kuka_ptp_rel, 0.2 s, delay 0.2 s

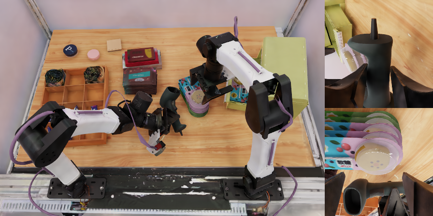R joints 22 111 96 -74 1 88, 330 -134 118, 2 1 -100, -91 -40 -2, 87. L joints -46 93 41 8 33 113, 237 -35 75, 2 -81 -58, -11 58 -81, 35. Camera -187 -27 936, 48 3 -88, 1 -100 -3

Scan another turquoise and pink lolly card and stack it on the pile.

R: PTP_REL {A1 -0.75, A2 1.78, A3 2.63, A4 -0.89, A5 0.14, A6 -9.63}
R: GRIP(88.0)
L: GRIP(0.0)
